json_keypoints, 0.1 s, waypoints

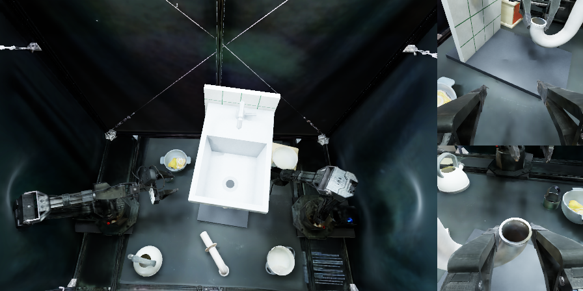R 99 -11 162, -21 94 -26, 97 22 1, 34. L 104 185 177, 28 -89 -37, -93 -34 13, 60. Camera -219 2 1236, 44 -1 -90, 2 -100 2
{"right": {"points": [124.2, -123.4, 194.0, 72.3, -16.6, 162.0, 125.3, -4.5, 162.6]}, "left": {"points": [70.3, 292.0, 220.8, 66.6, 171.7, 182.0, 140.8, 199.1, 171.9]}}

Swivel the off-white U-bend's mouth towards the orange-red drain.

{"right": {"points": [123.2, -118.6, 194.9, 70.2, -12.4, 164.0, 119.8, 0.0, 164.0]}, "left": {"points": [70.3, 291.9, 220.9, 66.6, 171.6, 182.1, 140.9, 199.0, 172.1]}}
